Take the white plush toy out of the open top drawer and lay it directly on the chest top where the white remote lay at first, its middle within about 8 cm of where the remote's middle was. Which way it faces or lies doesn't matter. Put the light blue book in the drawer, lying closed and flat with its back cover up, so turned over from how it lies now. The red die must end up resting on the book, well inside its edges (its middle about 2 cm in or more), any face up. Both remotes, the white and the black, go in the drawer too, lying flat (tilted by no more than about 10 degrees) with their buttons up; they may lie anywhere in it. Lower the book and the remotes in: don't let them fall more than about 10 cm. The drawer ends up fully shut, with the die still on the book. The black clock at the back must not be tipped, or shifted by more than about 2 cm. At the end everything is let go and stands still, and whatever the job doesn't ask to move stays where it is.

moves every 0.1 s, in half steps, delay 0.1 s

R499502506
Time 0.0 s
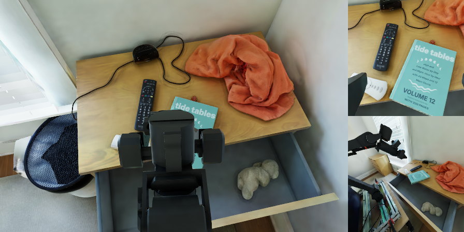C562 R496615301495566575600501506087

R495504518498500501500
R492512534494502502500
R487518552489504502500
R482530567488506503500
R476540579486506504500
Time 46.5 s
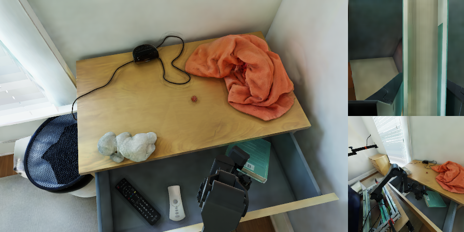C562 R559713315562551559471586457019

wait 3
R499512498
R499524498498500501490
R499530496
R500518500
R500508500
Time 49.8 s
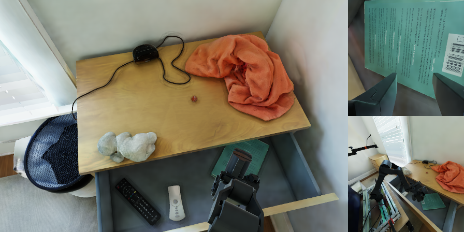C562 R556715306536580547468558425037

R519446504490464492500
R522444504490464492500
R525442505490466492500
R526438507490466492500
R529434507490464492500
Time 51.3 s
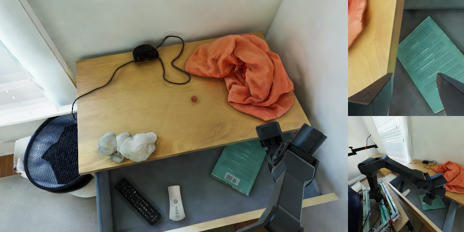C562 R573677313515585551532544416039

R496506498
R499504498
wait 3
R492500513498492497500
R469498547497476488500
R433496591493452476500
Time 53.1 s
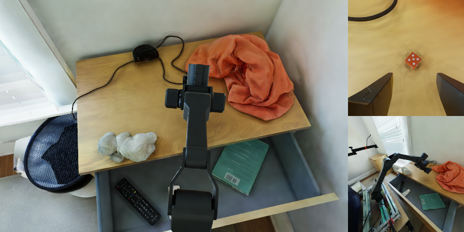C562 R516677358506582556599500489039

hold
hold
hold
hold
R499504503500514500500
R497508509501526502500
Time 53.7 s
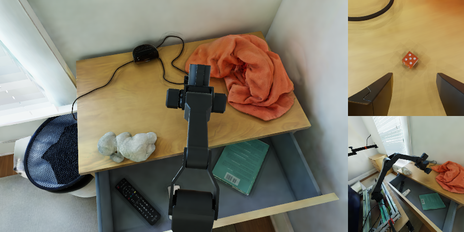C562 R516677358508582556599500486039

R495512511501534502500
R495510511500534500500
R495510511500534500500
R493510512501534502500
R492512510499536503500
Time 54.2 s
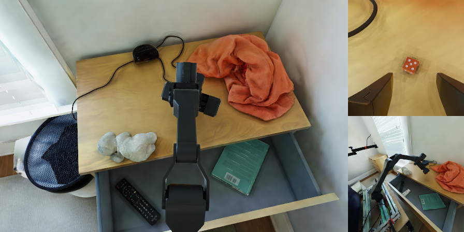C562 R515679360524582552590501457039

R496510508499536503500
R501514512500520500494
R507522514500506500494
R512524514
R508520512
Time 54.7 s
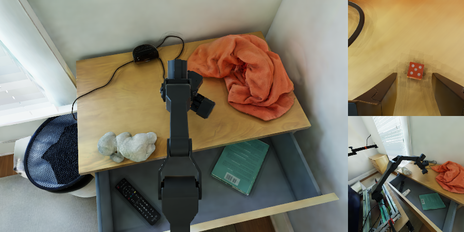C562 R515683363531582547583501444032

R506514508
R502504506502500499472
R500502500500500500472
R498500501500500500487
R500500500500500500495
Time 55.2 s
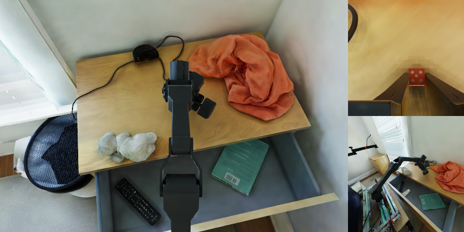C562 R516685364532582547582501443011

R498502501500500500495
R498502501500498500495
R507478493507494503490
R519458485511488505490
R540436470514482507490
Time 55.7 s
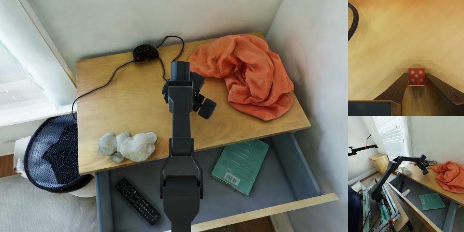C562 R517683363529582550584503446011

R559422455516480506490
R569420444515482504490
R570422443513484506490
R540456466507490503490
R512486489
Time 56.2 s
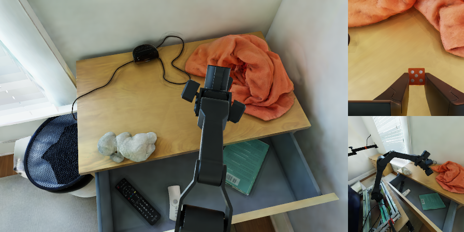C562 R533664352516576563590514460011

R496500501
hold
hold
hold
hold
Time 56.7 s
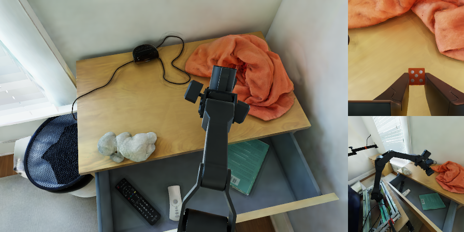C562 R532664352516576563591514460011

R516508494
R556526472496498498490
R605550441492498496490
R642564410490498492490
R649574385488498493490
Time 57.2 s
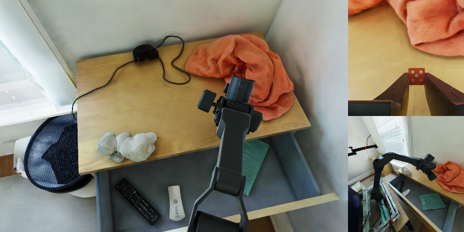C562 R546671344517578561591511460011

R638572371491496494490
R614562373494496494490
R582550392495496496490
R546528433
R517510472
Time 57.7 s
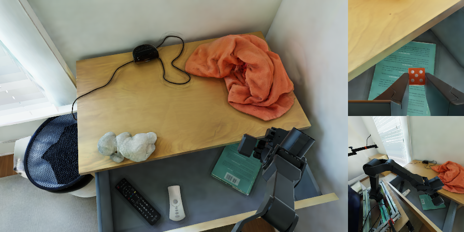C562 R574686315518581556592506462011

R502500496
hold
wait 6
R499514503
R498550508499498498490
R494598513496494498490
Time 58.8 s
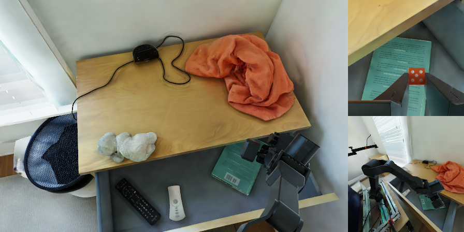C562 R575688314518580557593505463011

R487638513493490497490
R480656506493488497490
R471658496495488496490
R465644487495488496490
R467616483495490496490
